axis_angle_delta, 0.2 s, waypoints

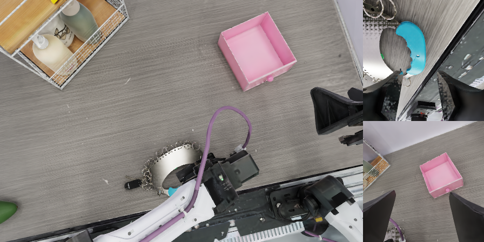R 208 -279 330, 98 -1 -20, -8 -93 -35, 85. L 93 -7 49, 1 0 -100, -95 -33 -1, 51. Camera 141 5 764, 18 -4 -98, -22 -98 0

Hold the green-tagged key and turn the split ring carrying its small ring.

right position: 0.0 0.0 0.0
left position: 0.4 0.0 -1.2; rotation: 0.66 0.32 0.68 0.9; gripper: 5.1
